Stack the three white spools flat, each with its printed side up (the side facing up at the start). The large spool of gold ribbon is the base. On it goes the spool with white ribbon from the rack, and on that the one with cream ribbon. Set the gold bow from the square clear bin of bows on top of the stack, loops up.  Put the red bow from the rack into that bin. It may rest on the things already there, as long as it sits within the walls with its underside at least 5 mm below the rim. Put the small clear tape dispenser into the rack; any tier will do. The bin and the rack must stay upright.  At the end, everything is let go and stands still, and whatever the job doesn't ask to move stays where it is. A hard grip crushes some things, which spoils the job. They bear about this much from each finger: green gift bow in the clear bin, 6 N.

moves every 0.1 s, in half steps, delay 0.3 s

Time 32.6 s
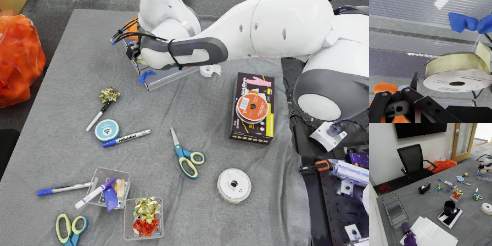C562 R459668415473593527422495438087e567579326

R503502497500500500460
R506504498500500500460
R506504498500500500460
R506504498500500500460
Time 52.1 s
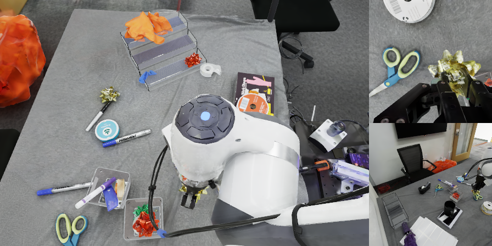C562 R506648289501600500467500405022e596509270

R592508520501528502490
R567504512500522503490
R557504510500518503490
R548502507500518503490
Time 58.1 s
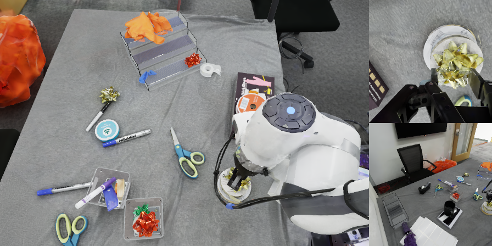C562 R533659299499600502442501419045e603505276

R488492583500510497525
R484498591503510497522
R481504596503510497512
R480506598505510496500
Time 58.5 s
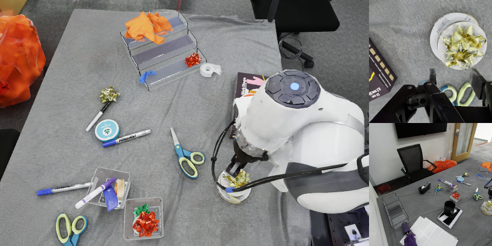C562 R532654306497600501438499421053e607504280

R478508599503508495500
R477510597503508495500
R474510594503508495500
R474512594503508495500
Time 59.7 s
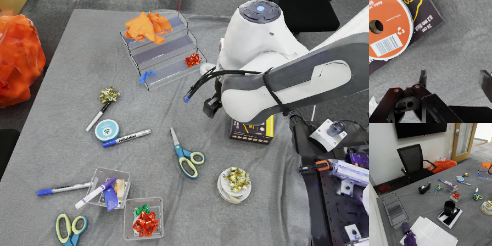C562 R521652350494600506426499433071e589513284

R470524592500508497500
R469528591500508497500
R468532589500508497500
R466536588500508497500
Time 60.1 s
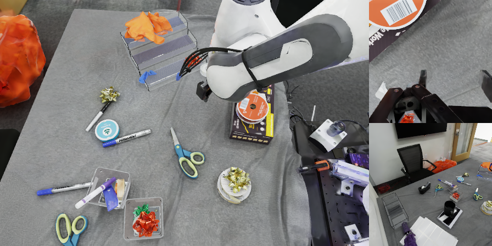C562 R518653364494600508423500437071e583518289

R466538588500508497500
R466540588500508497500
R465542589499508498500
R465544589499508498500
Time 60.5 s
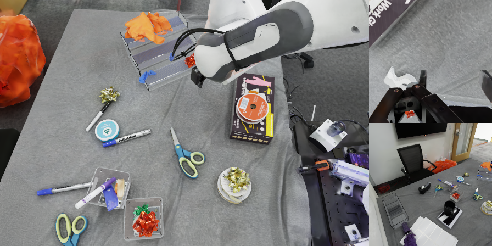C562 R515655378493599509419500441071e578524295

R465544589499508498500
R465546589499508498500
R464544585499508498500
R470538561499506498500
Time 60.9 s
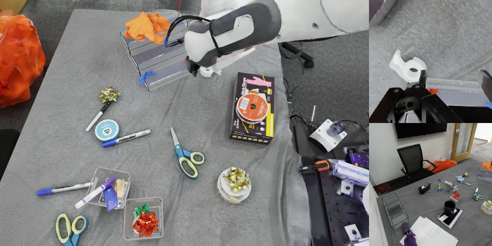C562 R511659392493599511416500445071e572532302

R471536553499506498500
R473532543499506498500
R472530539499506498500
R477528535499506498500
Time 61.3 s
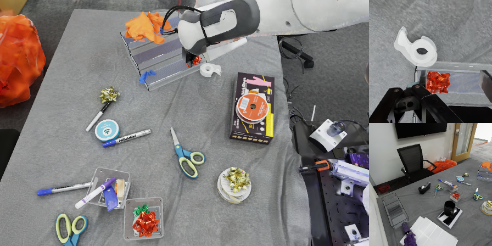C562 R509663403493599512415500448071e569541308

R481524521497506497500
R484524516497506497500
R483522511496506498500
R483520511497506500500
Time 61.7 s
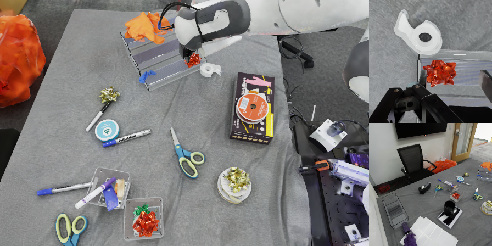C562 R507664410492599513414500449071e568546312

R486520511497506500500
R487520513497506497500
R488520510497504497500
R488520507
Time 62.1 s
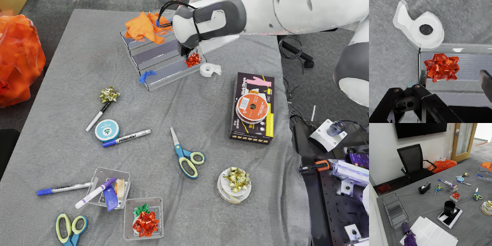C562 R505665412492599513414500450071e567548314

R490518500
R492518496497504497500
R494516492496504498500
R494516489496504498500
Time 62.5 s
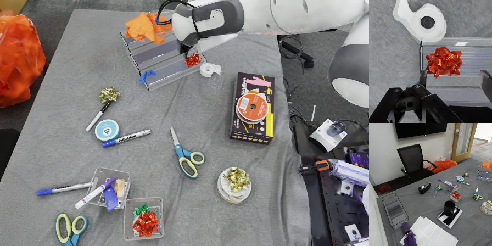C562 R505666415492599514413500450071e567551315

R494514489496504498500
R494512492
R496508495
R499506498
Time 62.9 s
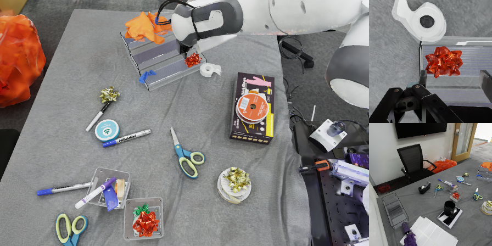C562 R504667415492599513413499451071e567552316

hold
hold
hold
R503496500
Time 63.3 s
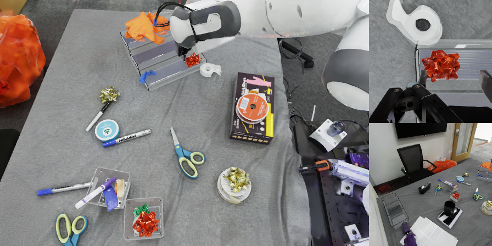C562 R503668414493599512412499452071e567553316

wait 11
R503504500
R503510500
R501514502
R503520503
R503526503
R501528504
R499532506
R498532507
R495528509
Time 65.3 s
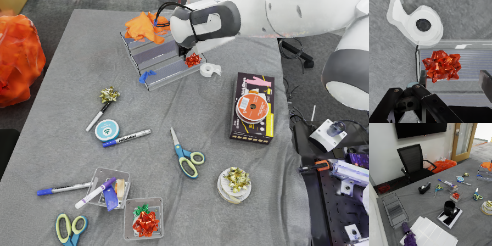C562 R504669414493599512412499452071e566553316

R492528512
R490530513
R487528513
R489530515
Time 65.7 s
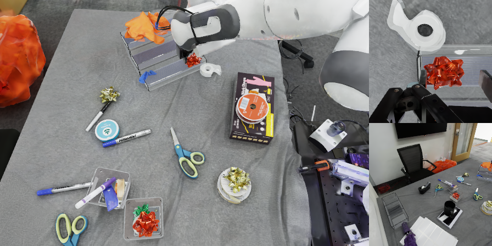C562 R505672414494599511412500452071e566554317

R489532515
R489528515
R487530516
R486532517
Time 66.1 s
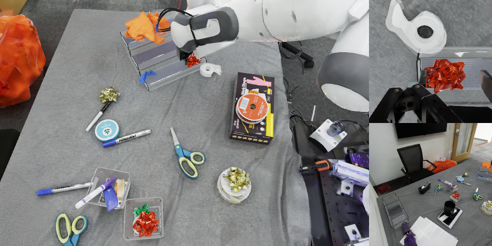C562 R505674413494599510412500452071e566556317

R486530517
R487526516
R487520516
R486516514
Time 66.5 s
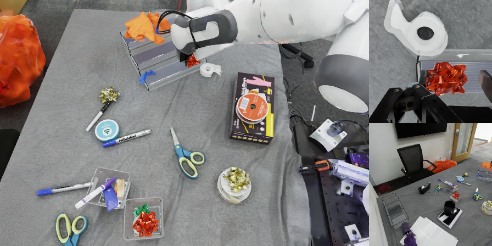C562 R505676414495599510412500452071e566557318

R489516515
R487516513
R489516512
R494512508
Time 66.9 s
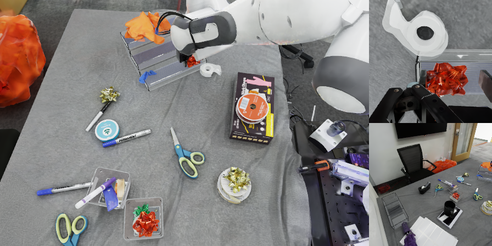C562 R505676414494599510412500452071e566558318

R497508505
R497502503
hold
R499496498
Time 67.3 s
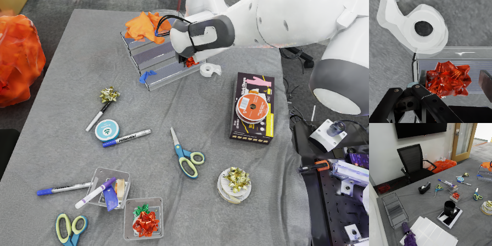C562 R503679415493599512412500452071e565560319

R500496497
R500496497
R502496496
R502496496
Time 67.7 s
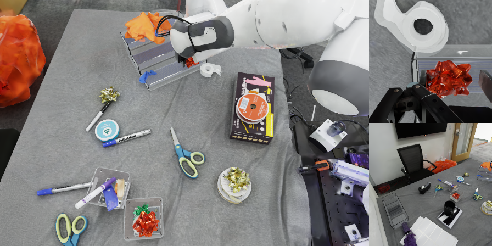C562 R503679416493599512412500452071e565561319

R502498496
R502498496
R502498496
R502498496
R502498496
R502498496
R502498496
R502498496
R502498496
R502498496
R502498496499498498460
R503498497499500498460
R503500497499500498460
R503500497499500498460
R505500496499500498460
R503500497499500498463
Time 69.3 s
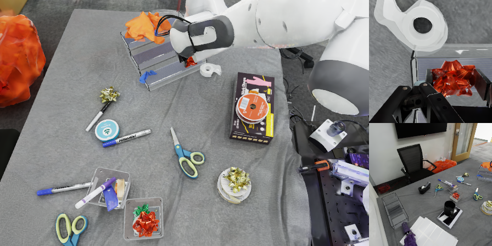C562 R503678416493599512412500452047e565561319

R503500497499500498465
R502498499500500500465
R501498502502500499465
hold
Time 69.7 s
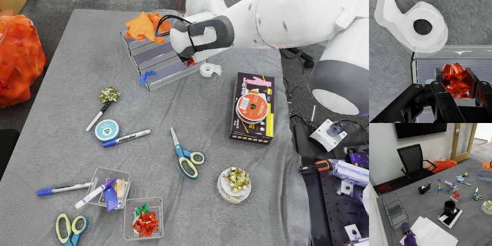C562 R503679415493599512412500452035e565560319

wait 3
R503482500
R504462499
R504446492
R504436483
R500438459497502500490
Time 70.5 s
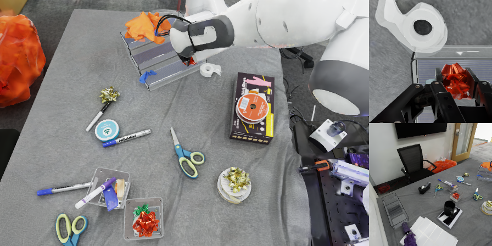C562 R503677416493599512412500452034e565559318

R496444439496504498490
R493452420497506497490
R490458410497510497490
R489460405497510497490
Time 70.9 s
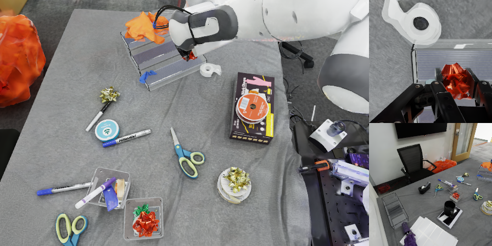C562 R502668412492599512412499452034e566553314

R489460408497512497490
R490458412499512496490
R489458415499512496490
R489456415500512497490
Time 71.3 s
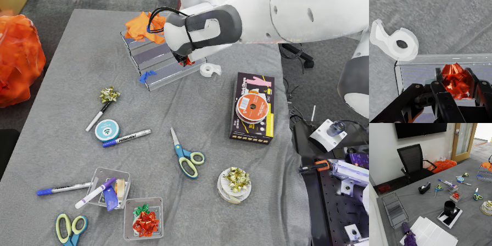C562 R499662398493599510411498454034e566545306

R489456415499512498490
R489456415499512498490e524448457
R488458416499512498490
R487460415499512498490
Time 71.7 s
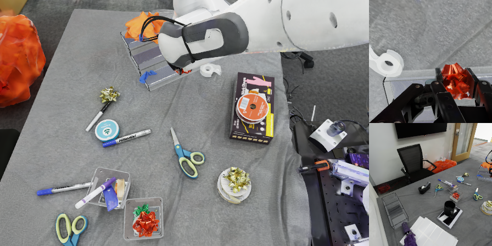C562 R496657385494599509409499458034e567538298

R483462413499512498490
R483466413499512498490
R481470414500512497490
R481474414500512497490
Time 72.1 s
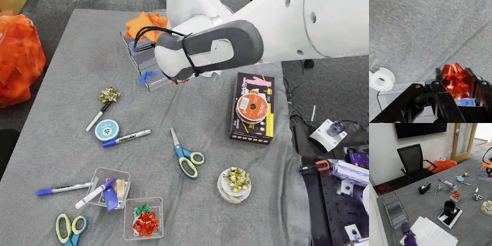C562 R493652371495600508408498462034e569532291

R479476416500512497490
R479480416502512499490
R478482417502512499490
R478484417502512499490
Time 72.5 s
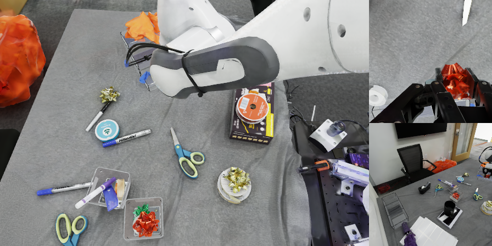C562 R490650357496600506406499465034e572528284

R476486418502512499490
R476486418502512499490
R475486420502512499490e512488477
R475486420502512499490e513488479
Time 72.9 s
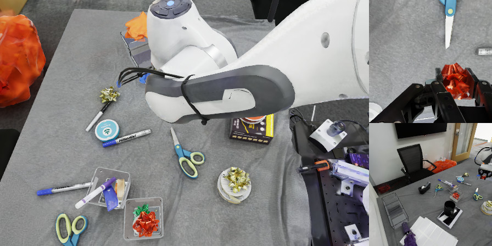C562 R487649342497600505405499469034e573526278

R474486418500512500490
R471488415500512500490
R470488413500512500490
R468488412500512500490
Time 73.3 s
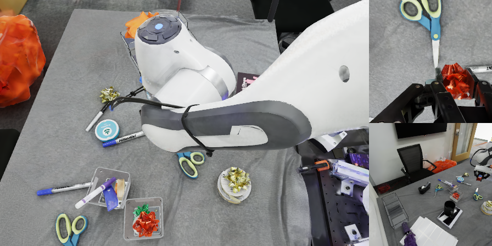C562 R485649329498600505404500473034e575525273

R468490412500512500490
R467490413500512500490
R465488414500512500490
R463488414500512500490
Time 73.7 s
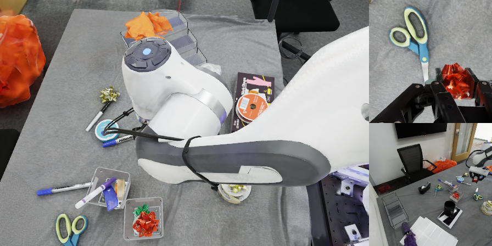C562 R482649314499600503403500477034e576524268

R460486414500512500490
R457486414500512500490
R454488413500512500490
R454490413501512502490
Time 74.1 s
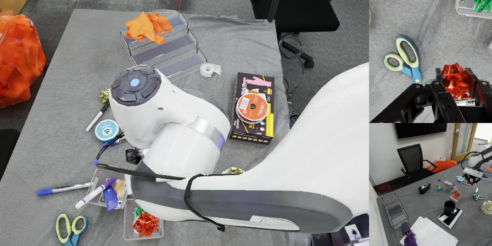C562 R480649302500600502402500481034e577524264

R452492417501512502490
R459496441503510500490
R460506452503508500490
R461514462503508500490e476526494
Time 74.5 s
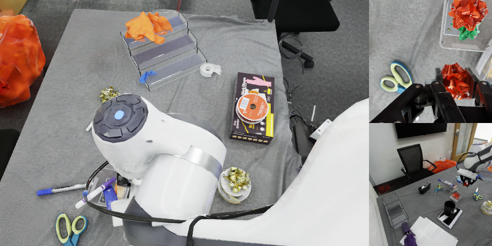C562 R477648286500600500401500485034e578524260

R461518465503510500490
R460518471503510500490
R460520484503508500490
R462522495504506502490
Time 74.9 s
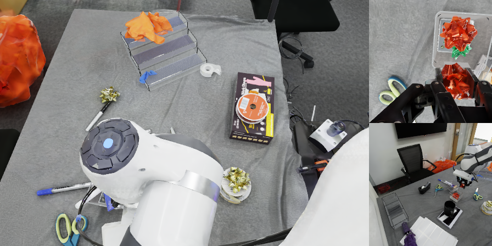C562 R476649277500600499401500488034e578525258

R464522501504506502490
R466524502501506502490
R463524502503508503490
R462524501501508504490
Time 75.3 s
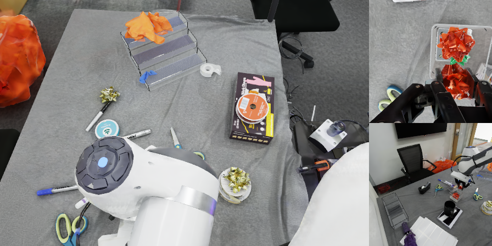C562 R475651275501600500401501489034e577527257

R460520499501508504490
R460516499499506506490
R459512500499506506490
R460508502499506506490
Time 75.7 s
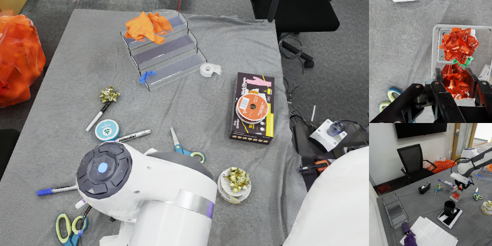C562 R475654275503600500401503490034e576528256

R460506502499506506490
R459506500499506506490
R464506501499504506490
R474506500
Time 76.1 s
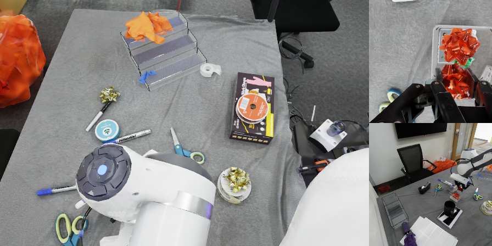C562 R475654275503600500401503490034e575529256

R484504500
R493502498
hold
R503498497
